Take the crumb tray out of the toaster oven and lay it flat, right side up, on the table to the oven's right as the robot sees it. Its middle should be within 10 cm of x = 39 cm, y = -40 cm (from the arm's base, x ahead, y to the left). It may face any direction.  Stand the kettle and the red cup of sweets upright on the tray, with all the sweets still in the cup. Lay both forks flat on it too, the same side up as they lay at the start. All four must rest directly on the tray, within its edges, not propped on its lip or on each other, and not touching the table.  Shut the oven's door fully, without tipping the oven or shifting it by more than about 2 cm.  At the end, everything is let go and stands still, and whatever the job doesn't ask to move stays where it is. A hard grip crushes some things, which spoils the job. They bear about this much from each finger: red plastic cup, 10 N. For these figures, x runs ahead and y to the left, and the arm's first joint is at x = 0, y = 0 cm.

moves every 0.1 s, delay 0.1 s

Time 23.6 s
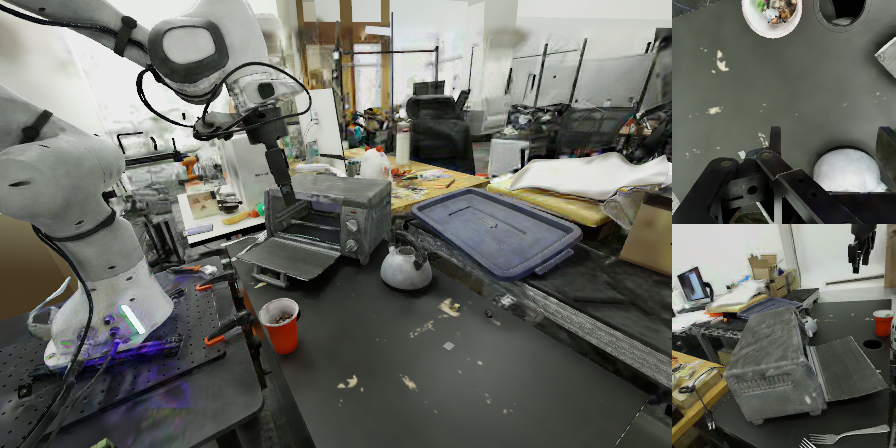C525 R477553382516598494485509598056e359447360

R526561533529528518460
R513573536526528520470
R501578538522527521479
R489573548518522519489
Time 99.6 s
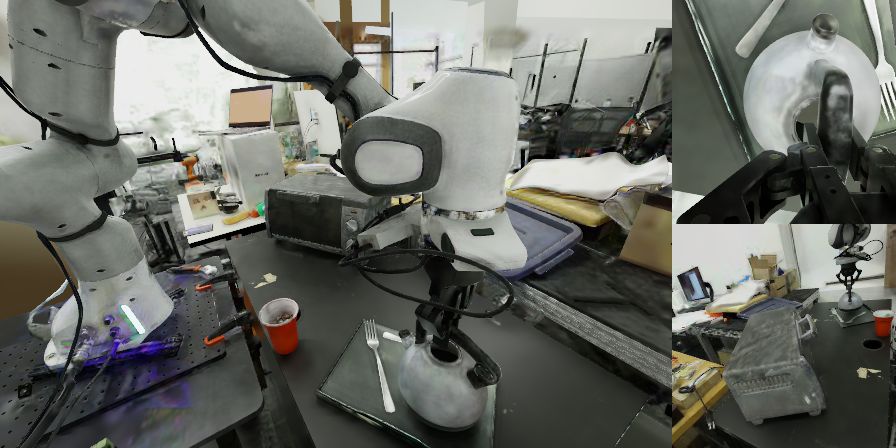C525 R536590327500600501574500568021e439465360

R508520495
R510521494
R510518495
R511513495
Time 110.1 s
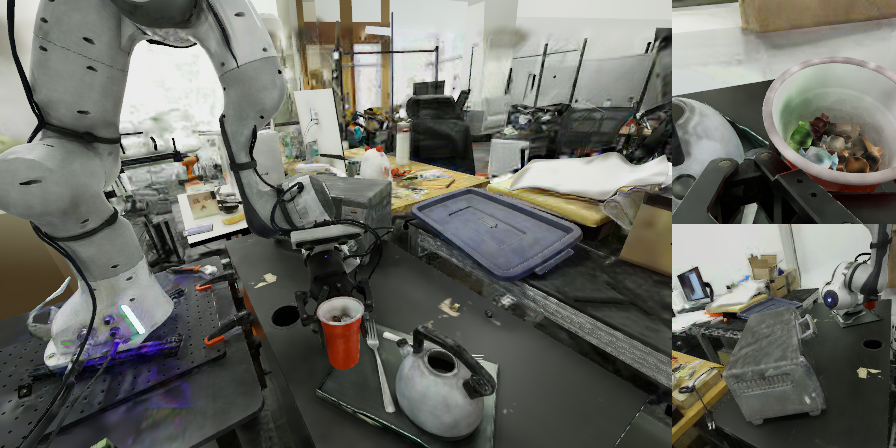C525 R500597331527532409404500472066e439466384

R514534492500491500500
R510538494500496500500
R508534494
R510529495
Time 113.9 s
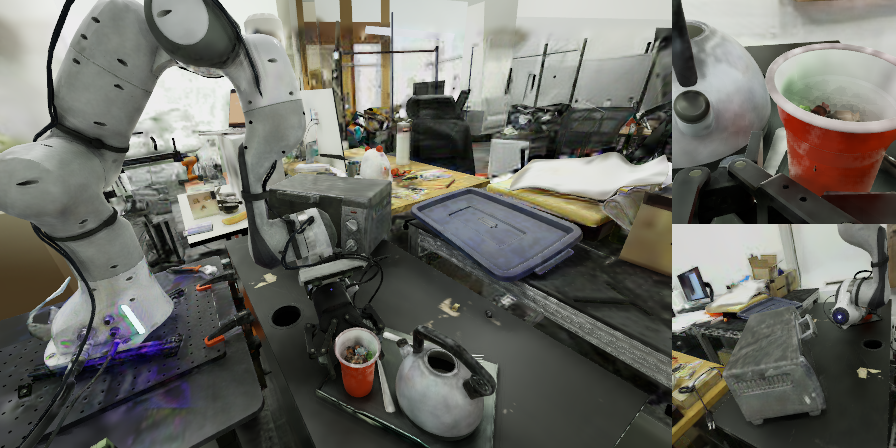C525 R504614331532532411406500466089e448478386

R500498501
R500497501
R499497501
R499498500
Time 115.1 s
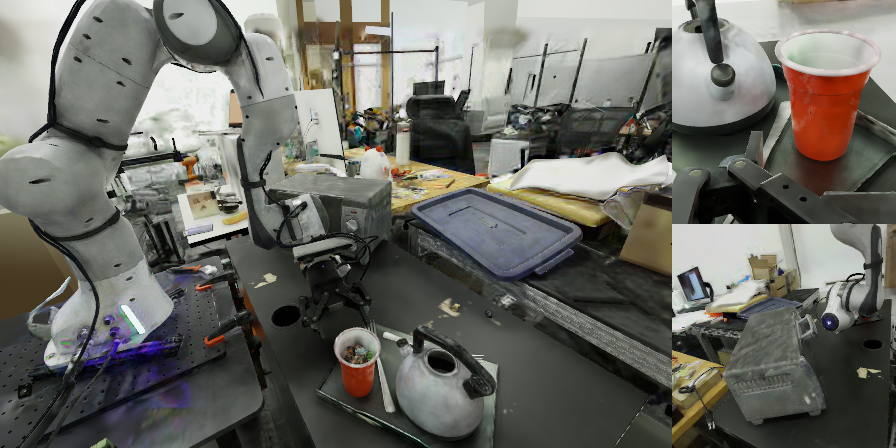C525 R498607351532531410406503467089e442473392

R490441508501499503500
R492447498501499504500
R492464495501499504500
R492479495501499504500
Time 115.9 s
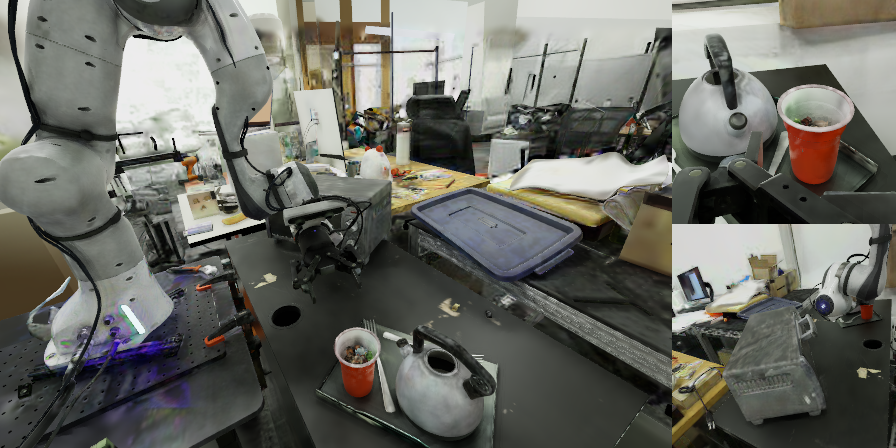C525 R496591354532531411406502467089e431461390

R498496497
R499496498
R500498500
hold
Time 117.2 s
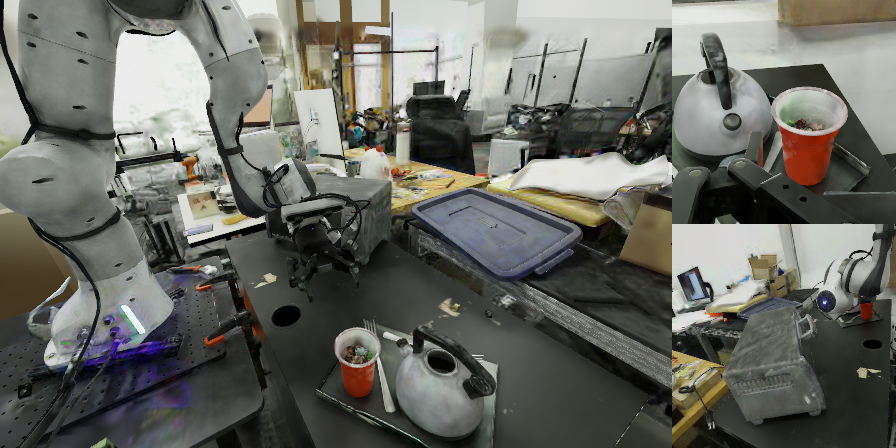C525 R496590353532533411406500466089e429460388

hold
hold
hold
hold
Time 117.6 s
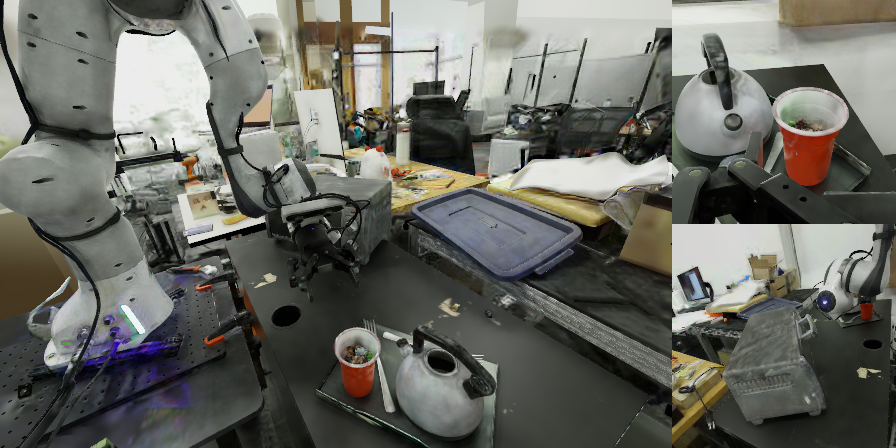C525 R496590353532533411406500466089e429460388

hold
hold
hold
hold
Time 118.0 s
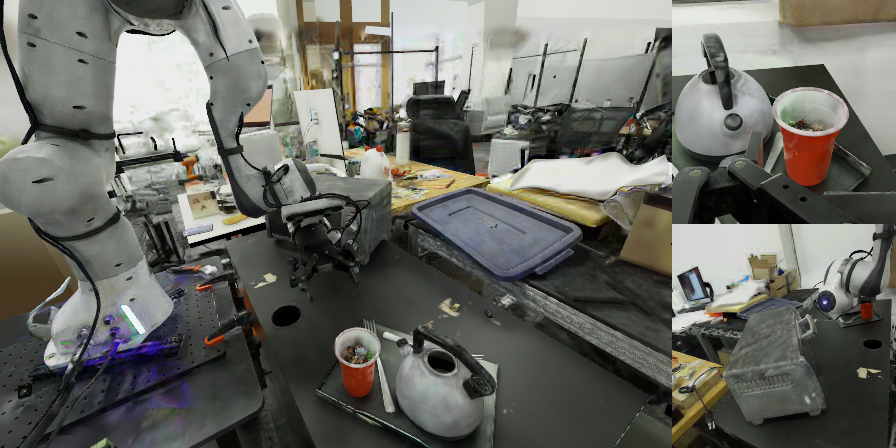C525 R496590353532533411406500466089e429460388

hold
hold
hold
hold
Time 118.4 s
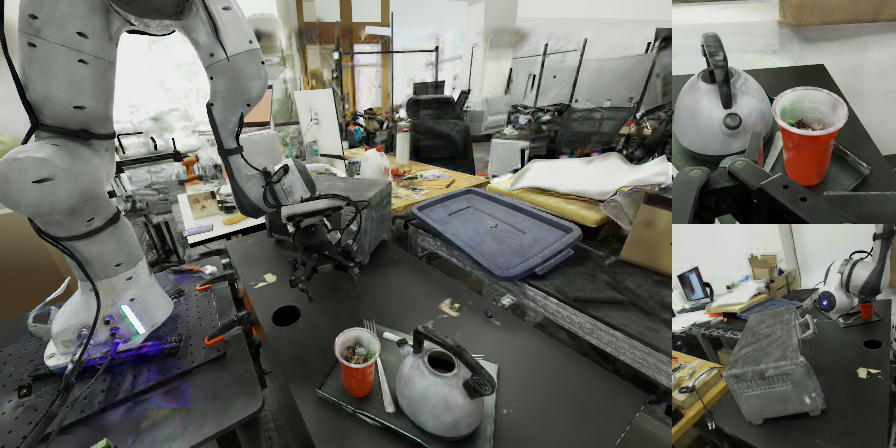C525 R495590353532533411406500466089e429460388

done
